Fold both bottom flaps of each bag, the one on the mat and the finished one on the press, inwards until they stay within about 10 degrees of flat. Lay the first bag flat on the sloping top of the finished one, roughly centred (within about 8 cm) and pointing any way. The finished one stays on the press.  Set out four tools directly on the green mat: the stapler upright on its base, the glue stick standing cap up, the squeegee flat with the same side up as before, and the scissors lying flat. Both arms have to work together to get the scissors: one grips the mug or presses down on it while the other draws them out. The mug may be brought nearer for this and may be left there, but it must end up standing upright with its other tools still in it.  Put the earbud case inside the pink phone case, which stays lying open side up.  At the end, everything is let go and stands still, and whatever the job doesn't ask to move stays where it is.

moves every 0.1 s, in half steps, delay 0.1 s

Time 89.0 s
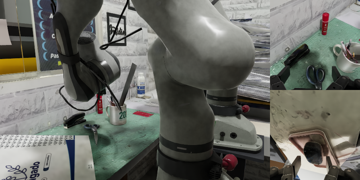C511 R614581501551577461542517589054e541433470 L447553474486570570598500519087e476435358

R476458503
R454434502
R449426499
R444416496
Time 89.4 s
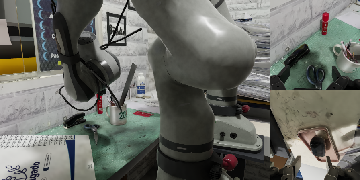C511 R608572502551577461542517589054e542430458 L447553474486570570598500519087e476435358

R441410496
R461444497
R487482498
R509508498
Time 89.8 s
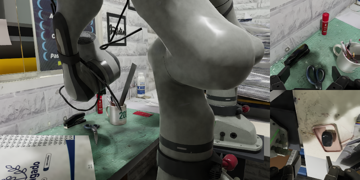C511 R598558501552576462542516589054e540431437 L447553474486570570598500519087e476435358

R505504503
hold
hold
hold
